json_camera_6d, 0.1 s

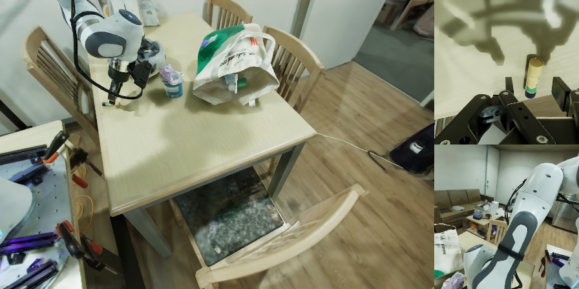R -420 -191 864, -47 56 68, 2 78 -63, 48. Camera 590, 0 -63 -78
{"arm": {"position": [-0.420, -0.191, 0.864], "rotation": [0.880, 0.282, 0.383, 0.024, 0.779, -0.627], "gripper": 0.048}}

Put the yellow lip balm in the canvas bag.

{"arm": {"position": [-0.429, -0.184, 0.867], "rotation": [0.880, 0.277, 0.386, 0.031, 0.778, -0.627], "gripper": 0.048}}
